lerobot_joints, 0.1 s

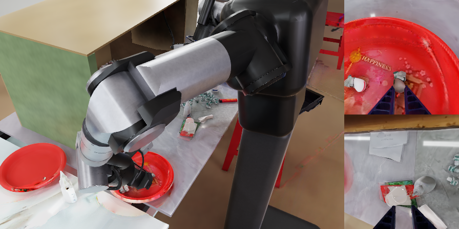R joints 90 -141 -77 -133 -76 28 -15, 273 -94 136, 15 50 -85, 6 -87 -49, 20. L joints -52 85 -98 -90 -24 -44 45, 214 285 22, -12 -66 -74, -98 18 0, 13. Camera -149 772 747, 39 -68 -62, -87 -50 0
{"right_j1.pos": 90.1, "right_j2.pos": -140.6, "right_j3.pos": -76.7, "right_j4.pos": -132.9, "right_j5.pos": -76.4, "right_j6.pos": 28.0, "right_j7.pos": -15.5, "right_grip.pos": 19, "left_j1.pos": -51.6, "left_j2.pos": 84.9, "left_j3.pos": -97.7, "left_j4.pos": -89.9, "left_j5.pos": -24.0, "left_j6.pos": -43.7, "left_j7.pos": 45.1, "left_grip.pos": 12}

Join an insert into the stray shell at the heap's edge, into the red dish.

{"right_j1.pos": 92.2, "right_j2.pos": -139.1, "right_j3.pos": -78.3, "right_j4.pos": -134.6, "right_j5.pos": -68.9, "right_j6.pos": 30.0, "right_j7.pos": -1.1, "right_grip.pos": 19, "left_j1.pos": -51.5, "left_j2.pos": 84.9, "left_j3.pos": -97.6, "left_j4.pos": -89.7, "left_j5.pos": -23.8, "left_j6.pos": -43.8, "left_j7.pos": 45.1, "left_grip.pos": 0}
